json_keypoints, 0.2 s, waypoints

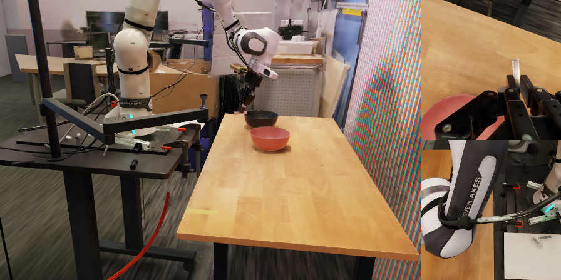R 379 233 153, -33 -15 -93, -41 91 0, 8. Camera 569 -1275 553, -20 92 -34, 98 21 0
{"arm": {"points": [418.3, 250.9, 265.1, 384.4, 220.6, 153.1, 373.0, 246.2, 153.2]}}

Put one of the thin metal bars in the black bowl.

{"arm": {"points": [446.8, 343.2, 260.2, 404.1, 317.8, 150.5, 396.8, 336.4, 150.9]}}
